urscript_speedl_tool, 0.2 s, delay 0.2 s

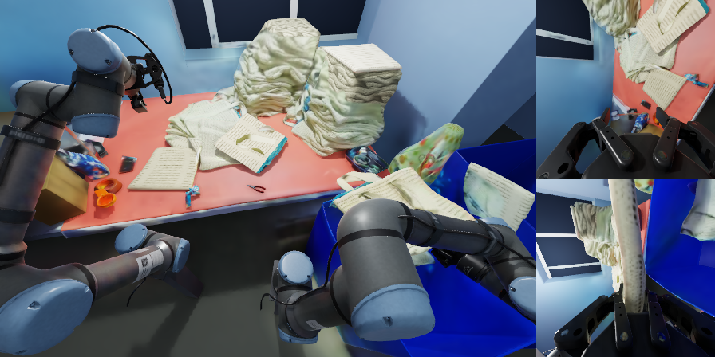R 542 677 304, -35 38 86, 14 93 -35, 36. L -416 357 646, -31 64 70, 25 77 -59, 87. Camera 980, 0 78 63, 100 0 0

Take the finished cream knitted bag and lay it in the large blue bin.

speedl(in_tool([0.138, 0.124, 0.002, 0.00, 0.00, 0.00]), a=5) # right
rq_move(255) # right
speedl(in_tool([0.000, 0.000, 0.000, 0.00, 0.00, 0.00]), a=5) # left
rq_move(1) # left
